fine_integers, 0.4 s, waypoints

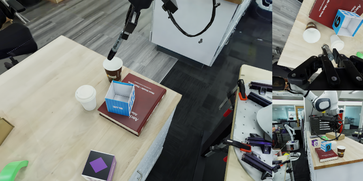R 621 45 292, 31 19 -93, -36 93 7, 20. Camera 375 510 659, 24 -55 -80, -91 -40 0
62095,4507,29162,-4940,27414,1910,2028

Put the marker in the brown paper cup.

65164,2144,26501,-3974,28568,1815,839
